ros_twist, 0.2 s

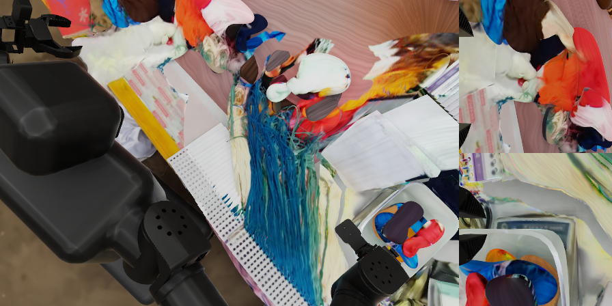R 310 -680 173, 21 -33 -92, 94 -17 28, 19. L 260 444 231, 75 -29 -60, -38 -93 -2, 94. Camera 98 -312 1116, 19 16 -97, 64 -76 0

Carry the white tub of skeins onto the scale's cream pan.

right_twist: {linear: {x: -0.069, y: 0.018, z: 0.162}, angular: {x: 0.02, y: -0.02, z: -0.01}}
right_gripper: {position: 0.038}
left_twist: {linear: {x: 0.000, y: 0.000, z: 0.000}, angular: {x: 0.00, y: 0.00, z: 0.00}}
left_gripper: {position: 0.094}
